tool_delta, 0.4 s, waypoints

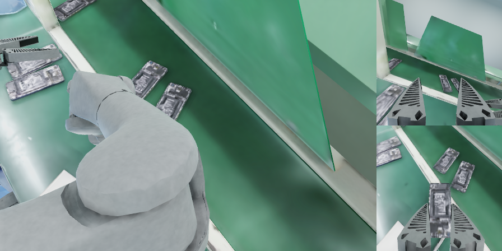R -165 771 441, -1 94 35, 100 0 4, 71. L -362 633 630, 74 39 54, 66 -33 -67, 119. Camera 834, 0 85 53, 100 0 0

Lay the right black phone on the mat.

R533394518517499454465 L500500500500500500499
